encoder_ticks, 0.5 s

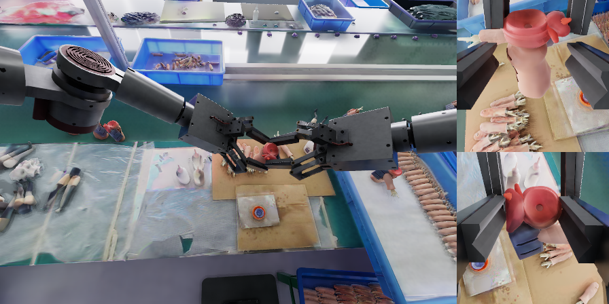R joints 44 100 -55 -91 36 1 107, 414 -11 222, 33 62 -71, 94 -29 19, 43. L joints -23 59 53 -86 -23 -33 -57, 425 4 199, -5 -80 -60, -96 20 -19, 57. Camera 205 115 563, 53 -6 -85, -5 -100 4
2544,3186,1419,1017,2462,2061,3262,43,1791,2725,2650,1067,1785,1670,1399,57

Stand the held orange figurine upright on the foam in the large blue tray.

2648,3172,1398,968,2514,2007,3244,0,1790,2722,2649,1064,1785,1677,1398,58
